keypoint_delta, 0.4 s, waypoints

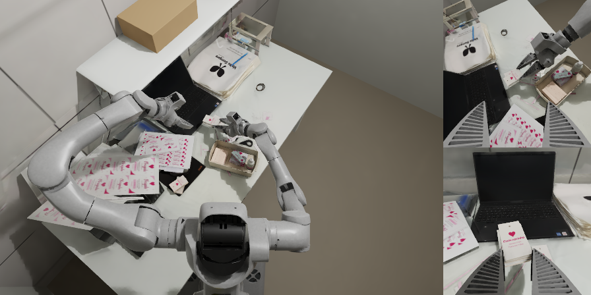R -15 1258 806, -62 59 52, 65 0 76, 47. L -163 992 670, 34 84 42, 54 20 -82, 97. Camera 1374, 0 89 46, 100 0 0

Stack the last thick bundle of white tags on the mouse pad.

R478491453503500491464499464 L500500500502500497498499504
